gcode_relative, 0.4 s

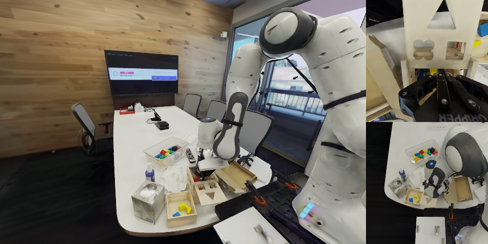R 366 240 124, 0 0 -100, 21 98 0, 0. Camera -106 577 656, 86 -39 -34, -41 -91 2

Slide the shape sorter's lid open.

G91 G1 X0.4 Y0.2 Z-0.4 A0.0 B0.0 C0.0 S0.2
